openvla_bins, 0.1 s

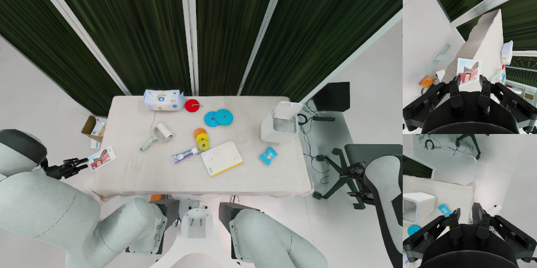R 537 185 560, 0 37 93, 17 92 -36, 50. L -636 161 837, 56 -23 79, 49 -68 -54, 50. Camera 889, 0 -36 -93

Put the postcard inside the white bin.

128 128 128 128 128 128 150 128 132 134 128 130 129 150
